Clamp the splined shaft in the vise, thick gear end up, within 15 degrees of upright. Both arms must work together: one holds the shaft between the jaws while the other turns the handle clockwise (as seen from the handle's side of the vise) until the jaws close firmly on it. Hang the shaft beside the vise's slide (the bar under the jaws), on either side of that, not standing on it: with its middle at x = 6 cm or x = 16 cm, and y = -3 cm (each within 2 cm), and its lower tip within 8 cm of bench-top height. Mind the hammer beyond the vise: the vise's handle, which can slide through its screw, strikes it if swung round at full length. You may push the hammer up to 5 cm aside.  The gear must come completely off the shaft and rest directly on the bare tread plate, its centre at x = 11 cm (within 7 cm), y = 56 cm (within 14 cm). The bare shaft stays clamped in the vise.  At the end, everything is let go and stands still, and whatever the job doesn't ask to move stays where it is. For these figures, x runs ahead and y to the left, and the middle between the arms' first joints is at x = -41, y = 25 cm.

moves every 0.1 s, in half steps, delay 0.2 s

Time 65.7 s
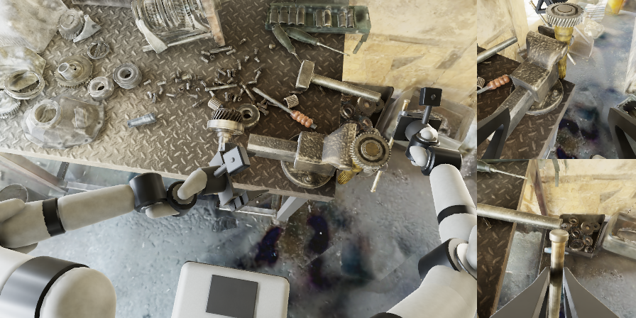C570 R611711356503562578600506492012e580634250 L509684305585544528532498405088e396631257

R489568457484500502500 L449488500499494508500
R487568457484498502500 L441482497501494508500
R490566459484500502500 L422488490498492510500
R492568459484498504500 L450494492497496507500
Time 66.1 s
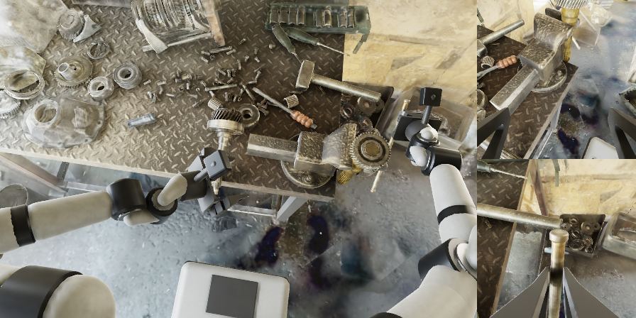C570 R611711356503562578600506492012e580634250 L497683303580551531538498407088e392619250

R492566459484498504500 L454492493497494507500
R490568459484498504500 L445490486497494507500e503440455
R489568457484498502500 L427492483496492511500e505428439
R489568457484498502500 L446488504501496508500
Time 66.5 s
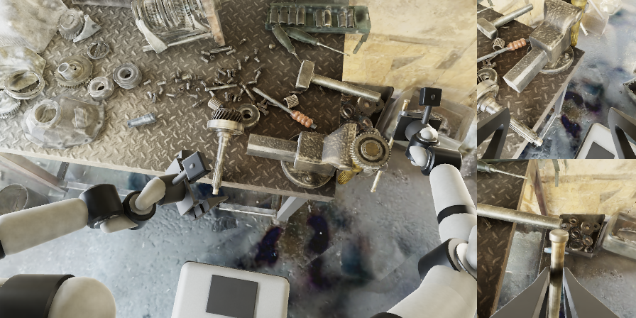C570 R611711356503562578600506492012e580634250 L487683298576557532541496409088e390609242

R490566459484500504500 L449484510503496506500
R490566459484500504500 L439494495497494507500
R490566459484498504500 L420498490496490511500
R490566459484498504500 L449494498499494506500
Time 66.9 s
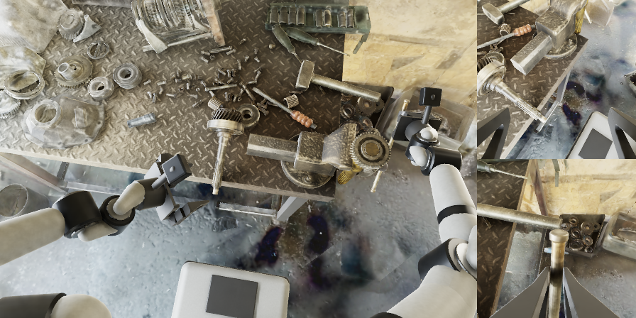C570 R611711356503562578600506492012e580634250 L474682298570562534546497411088e391599232

R490566459484498504500 L453494495499496506500
R490568459484498502500 L444494492495496507500
R490568459484498502500 L422496494496490511500
R488568459484498504500 L447496498499494506500
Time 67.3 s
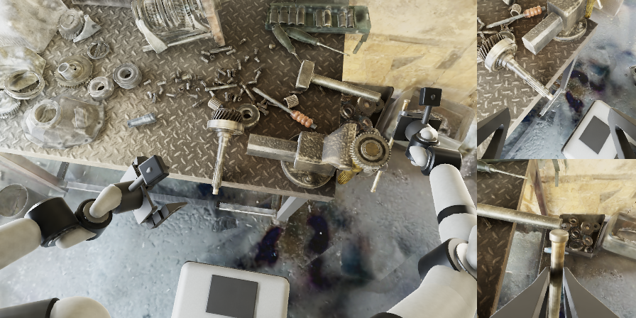C570 R611711356503562578600506492012e580634250 L463681297566566536550497413088e392594223

R490568459484498504500 L447500496497494507500e506494461
R489568457484498504500 L435500498495494507500e507496456
R489568457484500502500 L420494506498492510500
R488568459484500504500 L451488512501496506500
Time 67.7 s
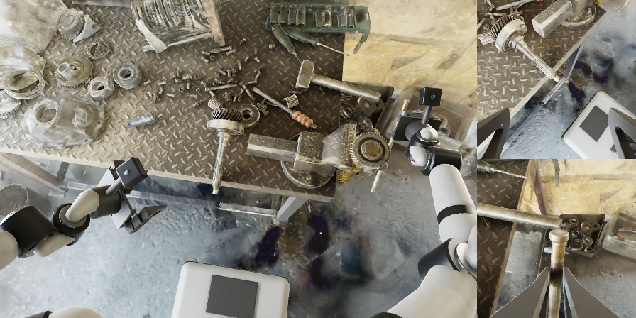C570 R611711356503562578600506492012e580634250 L451682294560571537555496417088e394590215

R492566459484500504500 L446498504497494507500
R490566459484498504500 L432498504495492509500
R487568457484498504500 L414496507495488509500
R490568459484498504500 L440496505497492507500
